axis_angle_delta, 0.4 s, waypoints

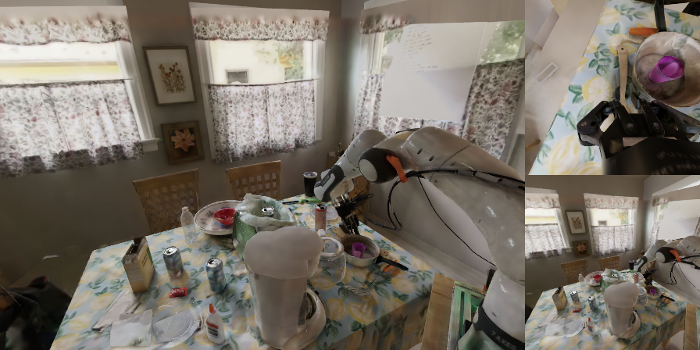R 450 -395 27, -50 7 -86, 12 99 1, 34. Camera 158 552 722, 63 -68 -36, -75 -66 -7

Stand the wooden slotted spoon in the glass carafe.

position: 0.3 -0.5 -1.5; rotation: -0.65 -0.67 -0.36 0.8; gripper: 3.4
